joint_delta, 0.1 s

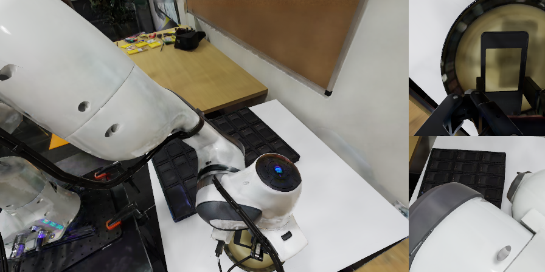R joints -48 40 8 -110 -10 151 16, 472 -393 88, 0 0 -100, 77 64 0, 51. Camera 304 -496 696, 31 63 -71, 85 -52 -10

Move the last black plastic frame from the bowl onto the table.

R494490504479494509467484
